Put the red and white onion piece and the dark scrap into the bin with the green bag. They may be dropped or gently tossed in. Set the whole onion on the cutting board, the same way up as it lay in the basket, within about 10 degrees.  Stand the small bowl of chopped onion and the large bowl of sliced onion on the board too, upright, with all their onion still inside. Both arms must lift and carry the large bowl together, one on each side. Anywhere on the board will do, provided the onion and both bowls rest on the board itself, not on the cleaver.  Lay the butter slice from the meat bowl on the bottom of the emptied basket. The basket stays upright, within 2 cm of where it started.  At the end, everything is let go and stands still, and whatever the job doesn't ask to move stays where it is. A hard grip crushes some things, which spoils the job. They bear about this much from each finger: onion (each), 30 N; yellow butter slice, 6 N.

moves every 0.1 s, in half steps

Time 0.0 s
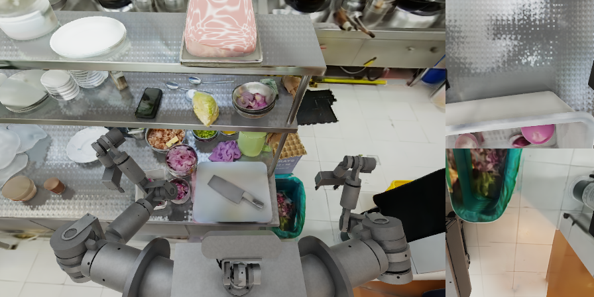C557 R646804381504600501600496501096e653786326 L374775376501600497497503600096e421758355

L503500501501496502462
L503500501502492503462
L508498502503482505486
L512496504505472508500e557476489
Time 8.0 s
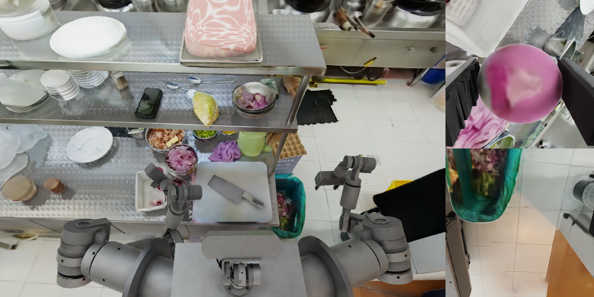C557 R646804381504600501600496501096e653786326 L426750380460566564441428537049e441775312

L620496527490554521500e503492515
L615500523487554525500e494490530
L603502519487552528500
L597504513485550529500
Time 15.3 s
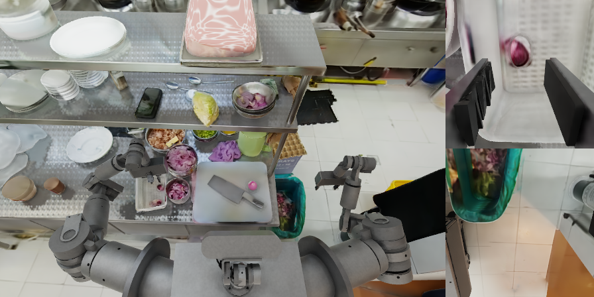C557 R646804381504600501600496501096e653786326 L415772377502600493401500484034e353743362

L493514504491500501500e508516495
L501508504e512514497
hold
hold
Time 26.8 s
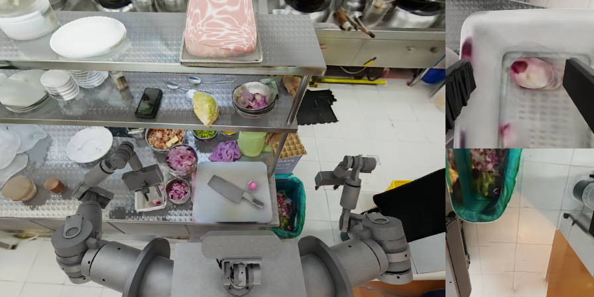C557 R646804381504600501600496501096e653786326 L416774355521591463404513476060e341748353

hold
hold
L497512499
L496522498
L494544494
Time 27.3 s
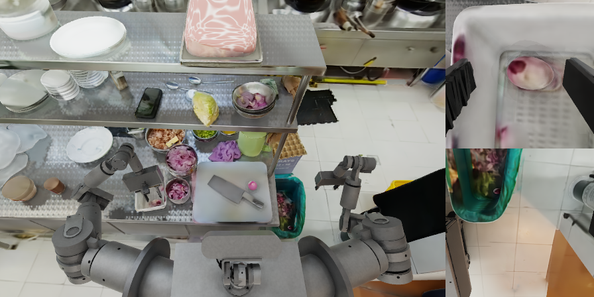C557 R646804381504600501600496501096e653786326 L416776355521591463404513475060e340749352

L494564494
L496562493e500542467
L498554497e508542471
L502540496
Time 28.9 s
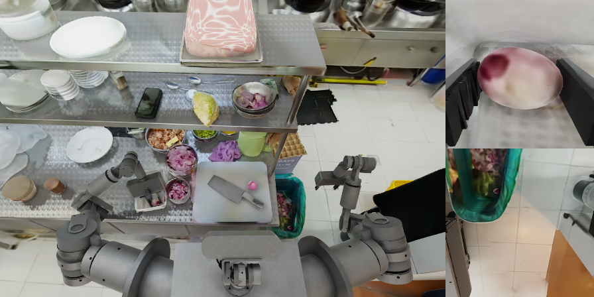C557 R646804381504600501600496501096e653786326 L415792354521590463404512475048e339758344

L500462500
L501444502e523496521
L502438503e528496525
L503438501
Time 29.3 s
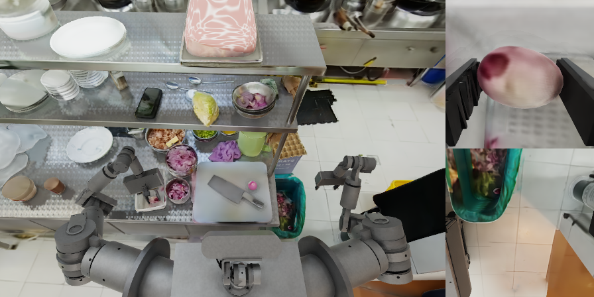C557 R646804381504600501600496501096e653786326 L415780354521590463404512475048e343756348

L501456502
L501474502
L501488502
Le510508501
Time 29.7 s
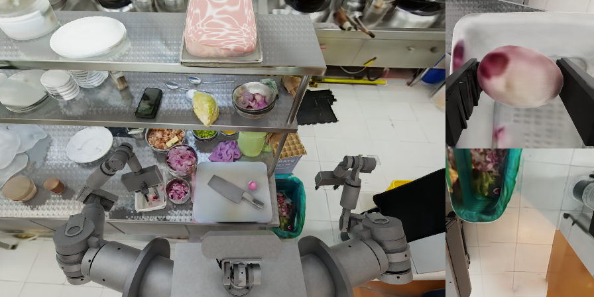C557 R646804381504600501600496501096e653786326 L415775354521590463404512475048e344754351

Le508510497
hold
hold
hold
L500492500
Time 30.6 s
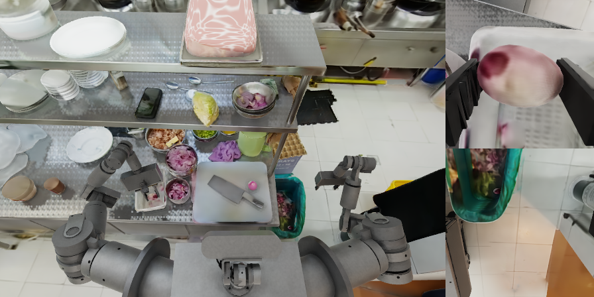C557 R646804381504600501600496501096e653786326 L416769354521591464405510471048e347752354

L533440488503482512500e557472547
L546434489503478512500e573466553
L557432489503474512500
L577436490504472509500
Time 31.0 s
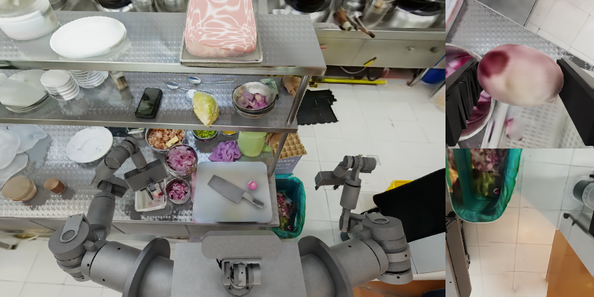C557 R646804381504600501600496501096e653786326 L428754351518593469412501452048e363742366

L596438493504468507500
L608442494502466503500e609454539
L617446496501466502500e618460528
L621452495498468501500
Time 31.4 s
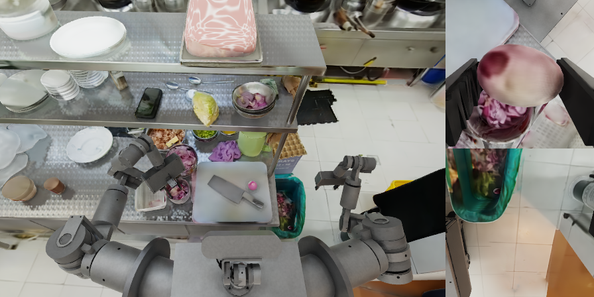C557 R646804381504600501600496501096e653786326 L452742350523594475429499430048e384731374

L620454498500468500500
L621456500499468498500
L623458499498468497500e607470495
L623460499497468495500e607480488
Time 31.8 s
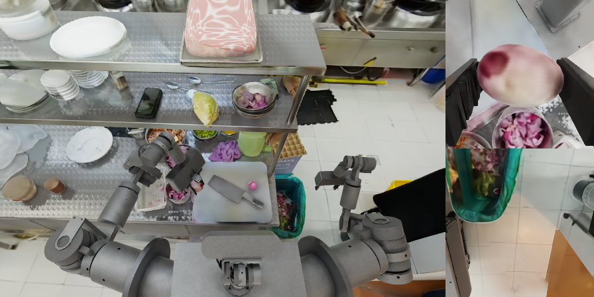C557 R646804381504600501600496501096e653786326 L478733350530593481449499414048e405722375

L624462496497468492500
L623464499498468489500
L624464500497470485500
L624466500498470482500e575492473
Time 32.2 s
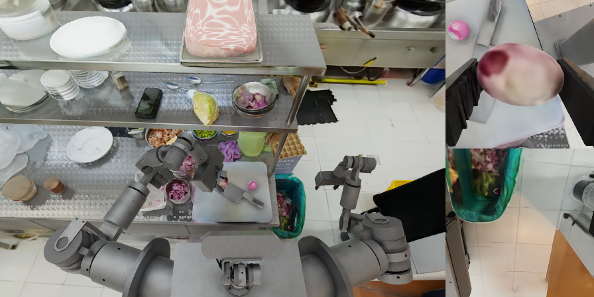C557 R646804381504600501600496501096e653786326 L506725351543589488472501404048e421717372

L624468500497470481500e571498470
L626470499496472472500
L625472502498472468500
L625478502500474460500
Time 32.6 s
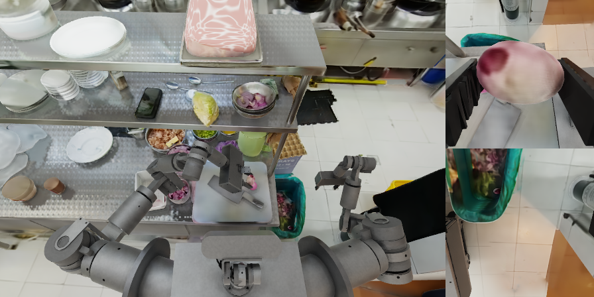C557 R646804381504600501600496501096e653786326 L534718352565576499495503400048e433720365

L626480504501476454500
L625486505500480452500
L626486506499482451500
L620492508499486458500
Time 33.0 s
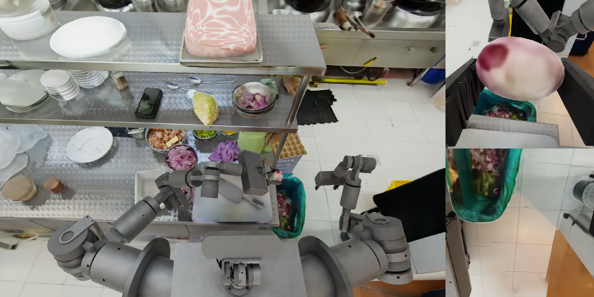C557 R646804381504600501600496501096e653786326 L558713354586550510510502401048e438733358

L616496510499492462500e526542459
L623500518502496466500e529520467
L627504527503498472500
L629504526504500473527
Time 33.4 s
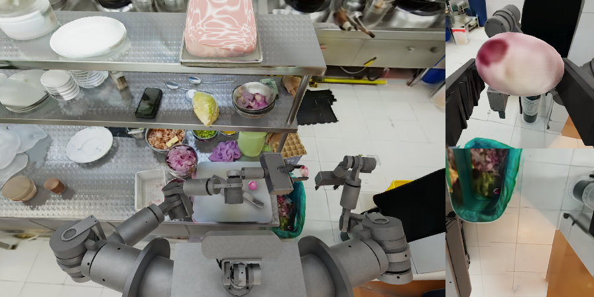C557 R646804381504600501600496501096e653786326 L585712358596526514515500401048e446739349

L628502524504500473527
L573502513502500484508e534478478
L517502501
hold
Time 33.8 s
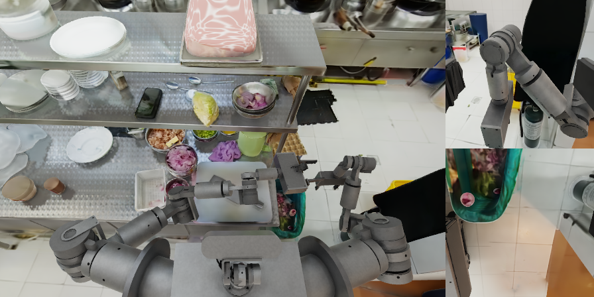C557 R646804381504600501600496501096e653786326 L602712361598513514514500401075e453736343

hold
hold
hold
hold
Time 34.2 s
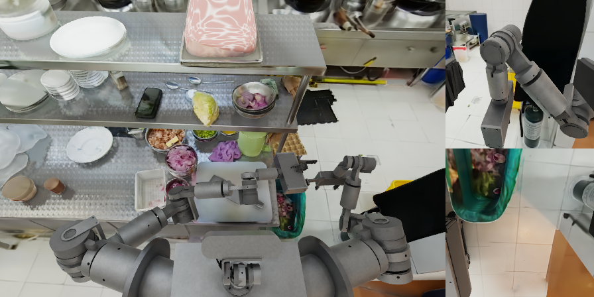C557 R646804381504600501600496501096e653786326 L602712361598514514514500401075e453736343

hold
hold
hold
hold
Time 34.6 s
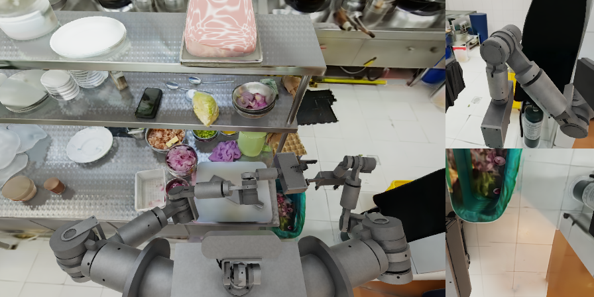C557 R646804381504600501600496501096e653786326 L602712361598514514514500401075e453736343

hold
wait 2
L496502501507498503500
L489502502510498505500
L483500504519498507500e481486526
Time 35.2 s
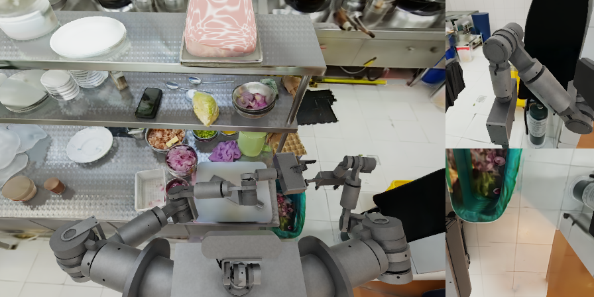C557 R646804381504600501600496501096e653786326 L600713361598515516515506401075e452736344

L477500505527496509500e477482534
L466502510539492513500
L459504510549492516500
Re516496499 L452504510554492520500e465472542
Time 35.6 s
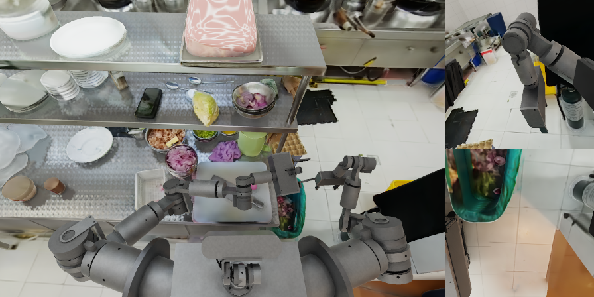C557 R646804381504600502600496501096e653786326 L592713363594519527518538409075e447732351

Re519496500 L447504513555492522500e464462547
R493498500500498500500 L443504515556494521500
R480496499502496503500 L443504515557494522500
R457490499504490507500 L437506517556492523500
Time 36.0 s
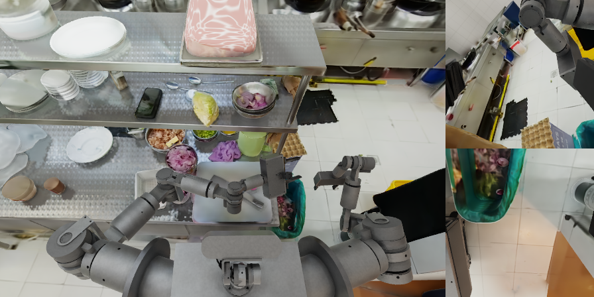C557 R644804381504600502600496503096e654786326 L582714366590520539514571431075e440726359

R438486497504486507500 L434506516556494523500
R414480496507480510500 L431508519556494523500
R395474497509476513500e462500515 L426510522556494523500
R383470493509474513500e455498519 L412514526557496522500
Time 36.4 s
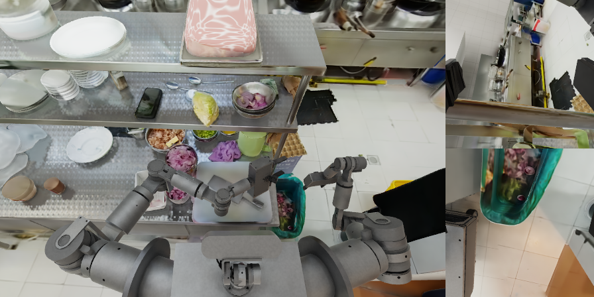C557 R626799380495600507599504517096e645786329 L567716370584516551501595468075e431720366

R378468491509474513500 L401518528556498521500
R375466491510474512500 L389526534549500513460
R375464488510472512500 L380528540545504507460
R377464487510472512500 L385534539530508495472e350574512
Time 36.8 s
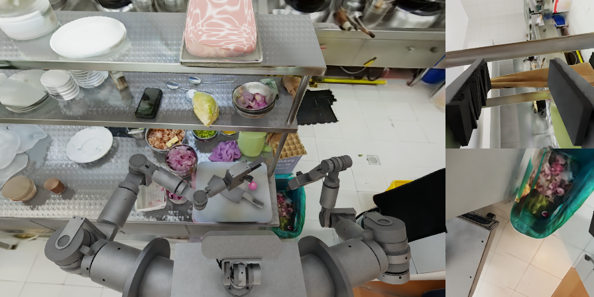C557 R600792378484598513593510537096e630786332 L543720376584503554492599507039e409722374

R376462485509472511500e444486520 L393536536516510487483e344594491
R377460482509472511460e446482523 L389538539508512487493
R379460483511474510460 L387538540507514488500
R380460480510474508463 L385536539502512492500
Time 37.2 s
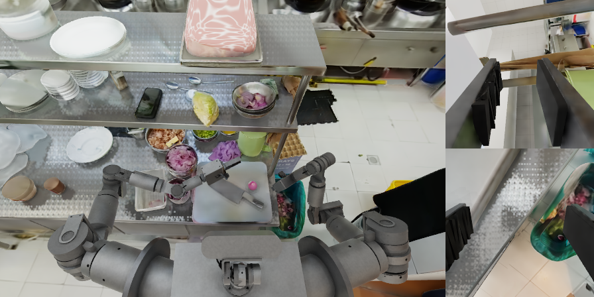C557 R570782375472595517581513558053e614781336 L518727383590489543504598517023e371740368

R379460479508474509475 L384536535495514496500e349552433
R378462477508474509491 L391530530490514499500e367540431
R378464477508474509500e443474511 L399528525488512503500
R378468477508474509500e448474508 L415520520485510507500
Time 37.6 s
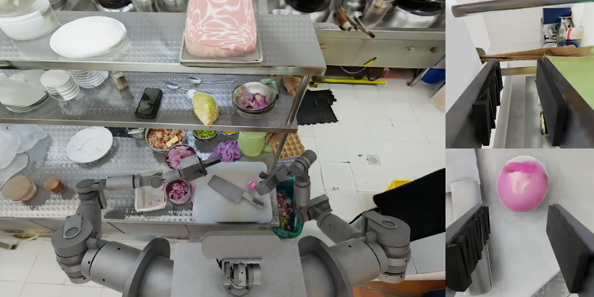C557 R543773371463591517567514573038e599776337 L496733388594492533505600508023e344747355

R378472477508474509500 L423518517482510509500
R377476475508472509500 L427514512479512511500e448534438
R377478475508474509500 L425520513477512515500
R375484474508474512500 L424518511471514521500
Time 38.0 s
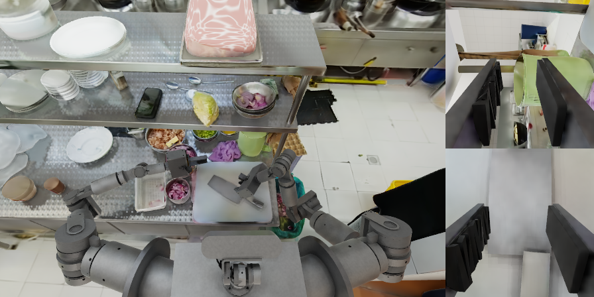C557 R516768367453587516551512585038e587771335 L480738390597508523494599490023e333749345

R375490474508474512500 L421518511466516525500
R375494474507474510500 L423516514465516527500
R375494474506474513500 L430516514465514530500
R375496474506474513500 L436516515465514530500
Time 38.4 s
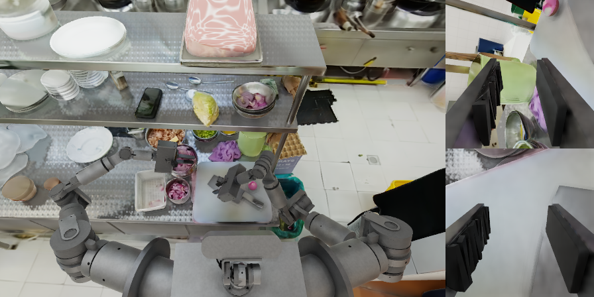C557 R489765363442580511532510594038e577767332 L465743391594533504470589465023e326737348

R375498474506474513500 L438516514465514530500
R378498474506474513500e474472507 L441516512465512530500
R377500475506476513500e474468512 L444516513463512531500
R384502480508478512500 L444516513462514534500
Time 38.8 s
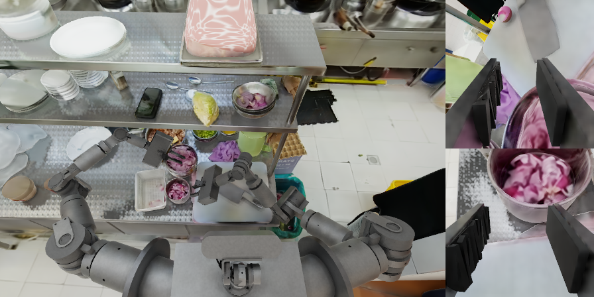C557 R461764359432573505512505599038e570760331 L451747393582554482446565447023e330726355

R392502477506480513500 L444516513462514534500
R413502480505484511500 L445516512462514537500
R431504485503488508500 L445518512460514538500
R456504491501492504500e492480513 L451516513462512537500
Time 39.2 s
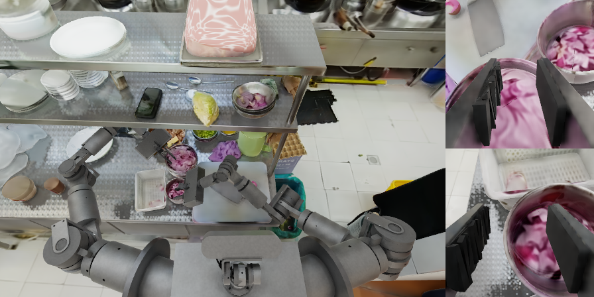C557 R443763356426568501500499600038e563755330 L438752395562565455426529439023e342717366

R476504492499496503500e501488516 L456516509465512535500
R490506499 L467514507474510526500
R500506500 L478510507481506519500
R503506501 L486506504487504513500
